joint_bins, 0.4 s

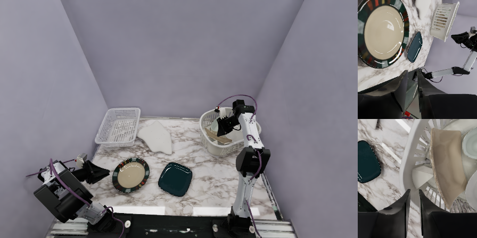R joints -5 124 132 -82 -33 -40, 445 -265 214, 26 53 -81, 68 -69 -23, 16. L joints 55 84 52 -76 62 22, 198 349 167, 63 -62 -46, 33 -32 89, 19. Camera -127 -23 902, 71 1 -71, 3 -100 2

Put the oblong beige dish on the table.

129 140 136 131 133 111 45 128 128 128 128 128 128 51
